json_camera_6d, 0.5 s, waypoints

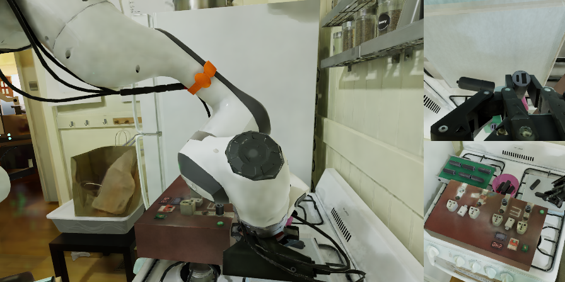R 121 232 566, 21 63 75, -97 3 25, 22. Camera 420, -4 -98 -20
{"arm": {"position": [0.121, 0.232, 0.566], "rotation": [-0.135, 0.776, -0.616, -0.969, 0.027, 0.246], "gripper": 0.022}}

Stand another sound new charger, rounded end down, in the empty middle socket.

{"arm": {"position": [0.093, 0.126, 0.615], "rotation": [0.189, 0.389, -0.902, -0.909, 0.416, -0.011], "gripper": 0.000}}
